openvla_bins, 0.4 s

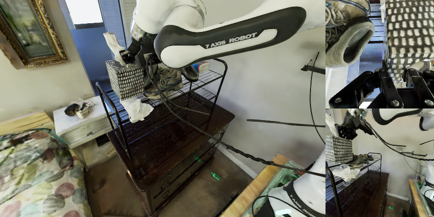R -123 -188 549, -39 25 89, -81 37 -46, 26. Camera 742, 0 -76 -65

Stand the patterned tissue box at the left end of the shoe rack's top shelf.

106 110 151 128 128 128 0
